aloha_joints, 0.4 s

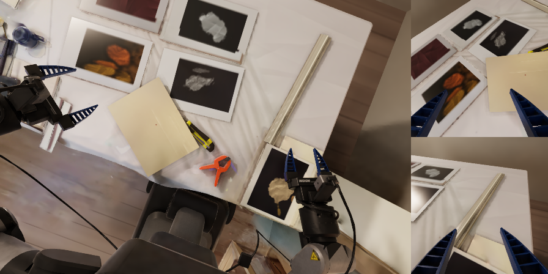R joints 10 -17 -17 -134 131 -59 65, 413 -244 114, 84 32 -44, 35 -94 0, 70. L joints 16 61 46 -109 -79 -77 -41, 354 410 206, 62 -44 -65, -65 -75 -11, 102. Camera 360 63 762, -1 -1 -100, 35 -94 0
[0.287, 1.063, 0.805, -1.898, -1.380, -1.339, -0.710, 1.00, 0.179, -0.294, -0.290, -2.334, 2.284, -1.036, 1.130, 0.68]

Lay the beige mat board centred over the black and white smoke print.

[0.062, 1.320, 0.414, -1.600, -1.247, -1.370, -0.273, 1.00, -0.016, -0.343, 0.041, -2.498, 2.580, -1.416, 1.456, 0.32]
